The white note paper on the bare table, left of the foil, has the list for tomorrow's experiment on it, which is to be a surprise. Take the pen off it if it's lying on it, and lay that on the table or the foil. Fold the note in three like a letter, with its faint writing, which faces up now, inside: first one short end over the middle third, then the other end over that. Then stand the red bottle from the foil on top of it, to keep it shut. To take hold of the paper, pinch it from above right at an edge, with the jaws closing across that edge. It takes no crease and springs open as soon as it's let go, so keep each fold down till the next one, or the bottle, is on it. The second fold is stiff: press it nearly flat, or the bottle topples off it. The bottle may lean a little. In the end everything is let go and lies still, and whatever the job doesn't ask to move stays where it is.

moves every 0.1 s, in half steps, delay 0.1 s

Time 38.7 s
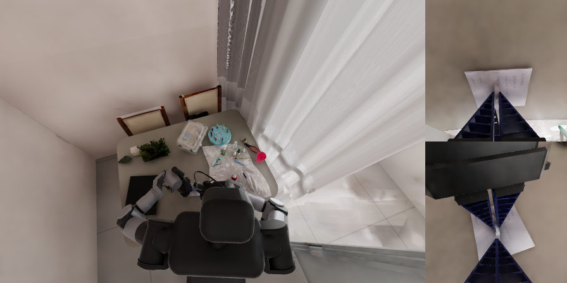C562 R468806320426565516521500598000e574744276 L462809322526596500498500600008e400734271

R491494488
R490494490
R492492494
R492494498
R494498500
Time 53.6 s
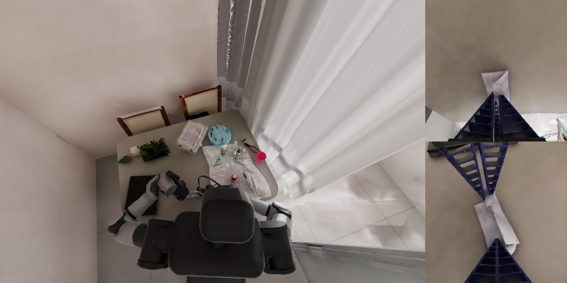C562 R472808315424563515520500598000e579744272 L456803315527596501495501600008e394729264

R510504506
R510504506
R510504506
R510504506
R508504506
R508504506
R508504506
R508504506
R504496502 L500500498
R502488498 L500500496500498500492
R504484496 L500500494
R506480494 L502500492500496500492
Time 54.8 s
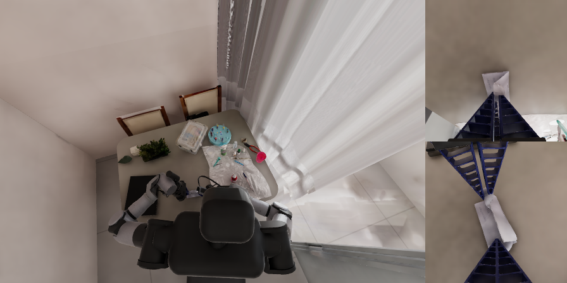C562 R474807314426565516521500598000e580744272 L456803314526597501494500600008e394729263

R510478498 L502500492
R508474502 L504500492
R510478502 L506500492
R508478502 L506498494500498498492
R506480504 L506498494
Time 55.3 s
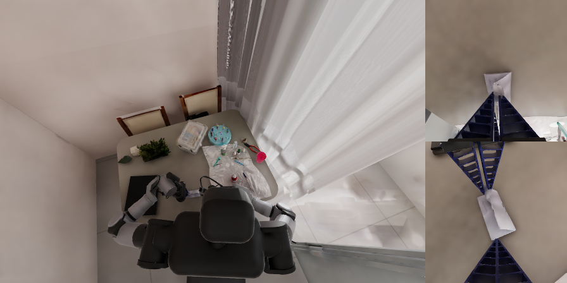C562 R477805313426565516521500598000e584743270 L456804313525597502492500600008e393729262

R504482504500502504514 L508500492
R506484502500502504512 L508500492500498498492
R506486504502502504509 L508502492
R502486504 L508502492
R502484504 L508502492
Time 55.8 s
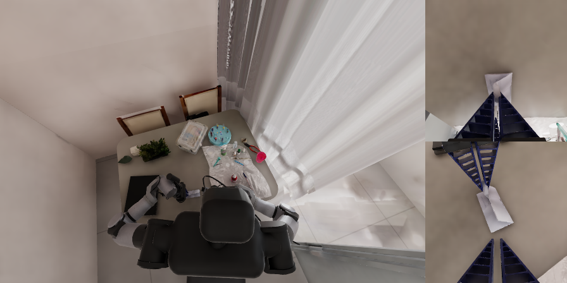C562 R481804313426565516522500598012e587741270 L456804313525597503491499600008e393730261

R500484506 L508502492
R500484506 L508502492
R500484504 L508500492
R500486506 L510500492
R496488506 L510500492
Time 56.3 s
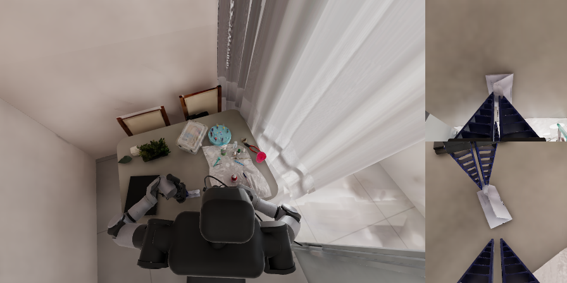C562 R483803313426565516522500598012e589741269 L456804312525597503491499600008e393730261

R496486506502500502518 L510502492498498496492
R498486506502500502518 L508504492
R500486506502500502510 L506504494
R500486506 L504504494
R500484506 L504504494
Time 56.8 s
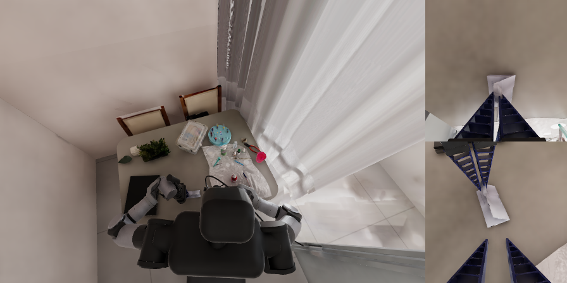C562 R484803313426565516521500598030e590740269 L456805311526597503490500600008e394730260

R500486506 L504506494
R500486506 L504506494
R498486506 L504506494
R494486506 L504504496
R492488506 L502502496
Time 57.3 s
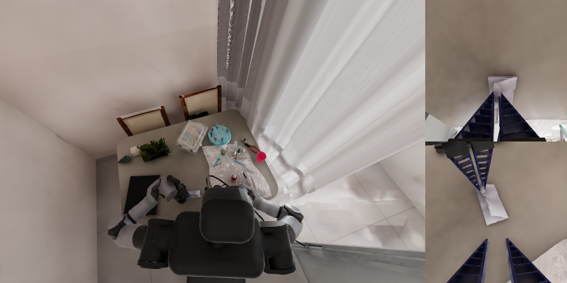C562 R485802313426566516521500598030e591739269 L457806311526597503490500600008e394730260

R492488506 L502502496
R492488506 L504500496
R494488506 L502500496
R494492504
R496494504
R496496502
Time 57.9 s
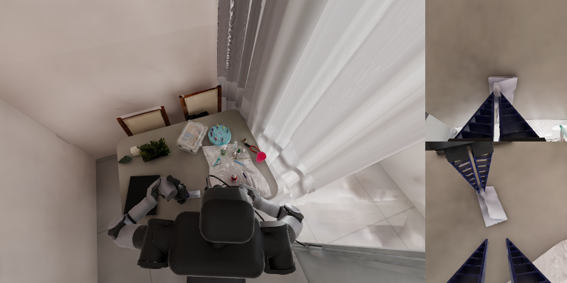C562 R485801313426565516521500598030e591739269 L457806311526596503490500600008e394730259

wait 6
L500504500
L500506498
L500508498
L500506498
L500508496
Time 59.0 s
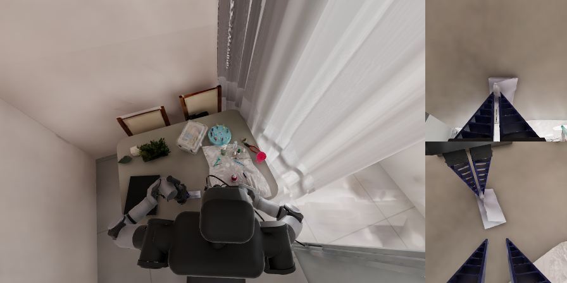C562 R484801313425565517521500598030e591739269 L457807310526596503490500600008e394731259

L500510496
L500512496
L500512496
L500512494
L500512496
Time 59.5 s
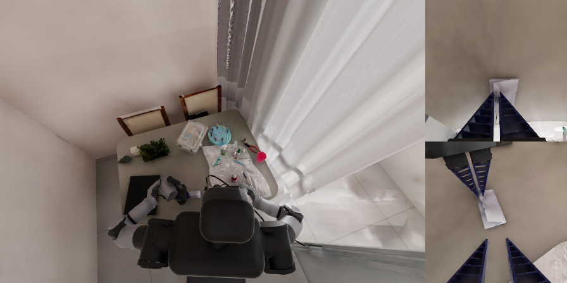C562 R484801313425565517521500598030e591739269 L457808310527596503491500600009e394731259

L498512496
L498512496
L498512496
L498508498
L498506498
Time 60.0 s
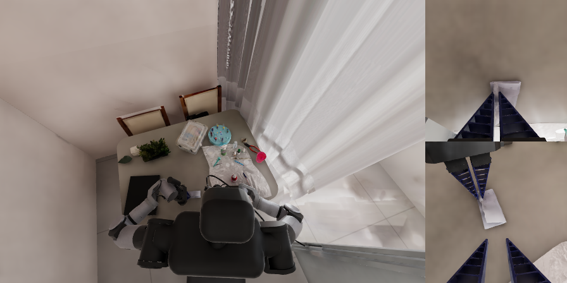C562 R484801313425565517521500598030e591740268 L457809310527596503490500600008e394731258

L498506498
L498506498
L498504498
L498504498
L498504498
L498504498
L498504498
L498504498
L498504498
L498504498
L498504498
R502496502498502502500e502500496 L498504498
R502484506498508506500e503506480 L498504500
R507468512498516510500e504512458 L498504498
R519456519495522514500e505516438 L498504498
R539450528495530516500e504518420 L498504500
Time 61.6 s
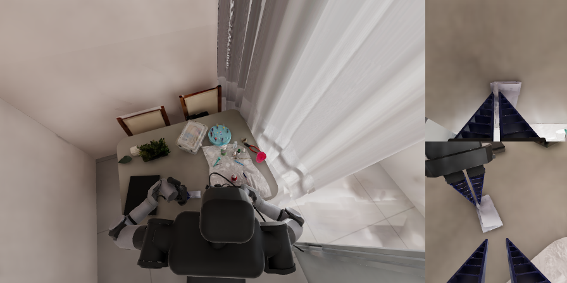C562 R486795316423560523531503595030e591741260 L457809310527596503490500600008e394731258

R563450535497536512500e502514406 L498504500
R588456536498540508500e501508396 L498504498
R613462533498544504500e499500390 L498504498
R635472524498546500500e497490388 L498504498
R648480511498544494500e495482390 L498504498
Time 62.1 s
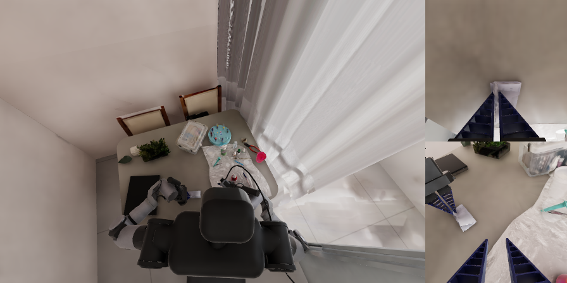C562 R510784324432555549563508577030e591742236 L457809310527596503490500600008e394731258

R652488497497540488500e490476399 L498504498
R643490486497536486500e490472411 L498504498
R623494479497530484500e491472428 L498504498
R593496478497522486500e492476448 L498504498
R555496484498512492500e495486470 L498504498
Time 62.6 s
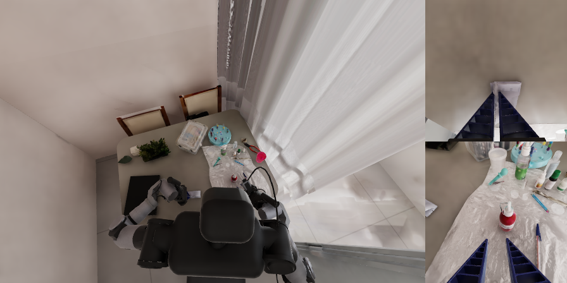C562 R543781321456563564583501556030e589737216 L457809310527596503490500600008e394731258

R522498493e499494488 L498504498
R506500498 L498504498
L498504498
L498504498
L498504498
L498504498
L498504498
L498504498
L498504498
L498504498
L498504498
L498504498
L498504498
L498504498
R493512512500500500540 L498504498
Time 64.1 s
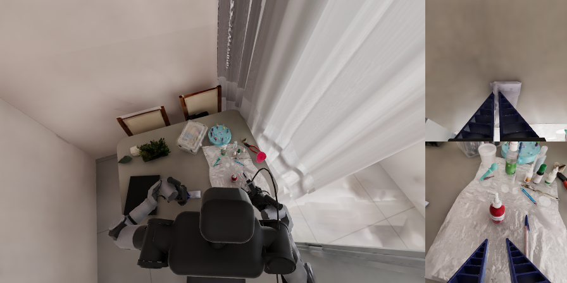C562 R546781320459564565584500554030e588736214 L457809310527596503490500600008e394731258

R487524525500500500540 L498504498
R474536539498500502532 L498504498
R470544545498500502513 L498504498
R472538539 L498504498
R472536537 L498504498
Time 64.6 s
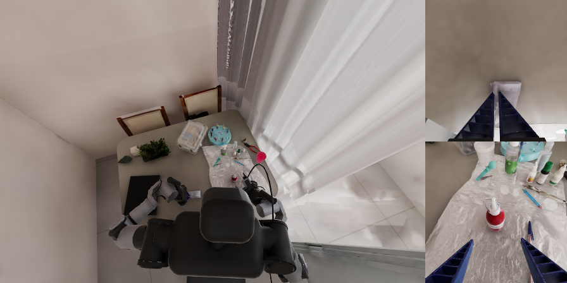C562 R541790329459565564584500554075e584742222 L457809310527596503490500600008e394731258

R472538541 L498504500
R470540541 L498504498
R472538537 L498504498
R481522521 L498504498
R485514513 L498504498
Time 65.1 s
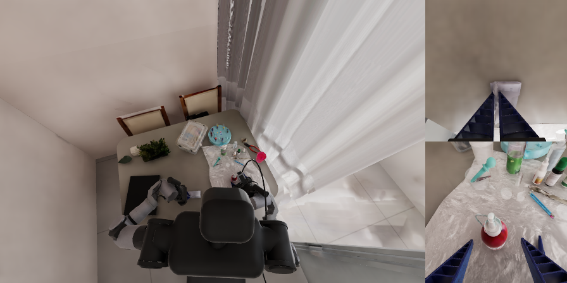C562 R536798338459565564584501554075e580747230 L457809310527596503490500600008e394731258

R485514515 L498504500
R488510509502498500460 L498504498
R494502502500498500460 L498504498
R496500500500500500465 L498504498
R498500500500500500484 L498504498
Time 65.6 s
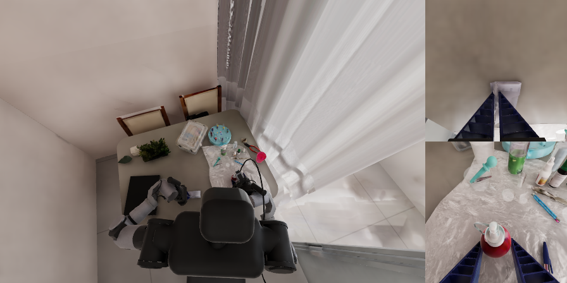C562 R534800340459565564584500554039e578748233 L457809310527596503490500600008e394731258

R498500500500500500489 L498504500
R496500500500500500490 L498504500
R496500500500500500490 L498504498
L498504498
R500492500 L498504498
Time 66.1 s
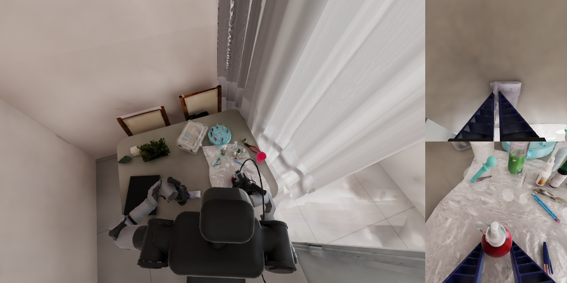C562 R534800340459565564584500554037e579748233 L457809310527596503490500600008e394731258

R500484500 L498504498
R500468502 L498504500
R504456502e518494505 L498504500
R504460504e518494507 L498504498
R502472504 L498504498
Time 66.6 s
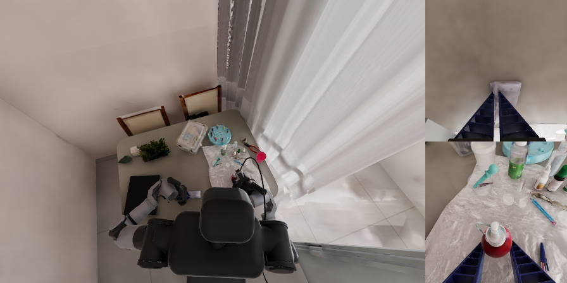C562 R534793340459565564584500554037e580748233 L457809310527596503490500600008e394731258

R502486502 L498504498
R504492504 L498504498
R504496502 L498504500
R504498502 L498504500
R504498502 L498504498
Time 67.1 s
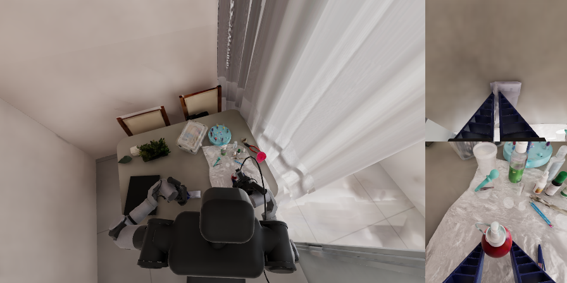C562 R533791340458565564584500554037e581748234 L457809310527596503490500600008e394731258

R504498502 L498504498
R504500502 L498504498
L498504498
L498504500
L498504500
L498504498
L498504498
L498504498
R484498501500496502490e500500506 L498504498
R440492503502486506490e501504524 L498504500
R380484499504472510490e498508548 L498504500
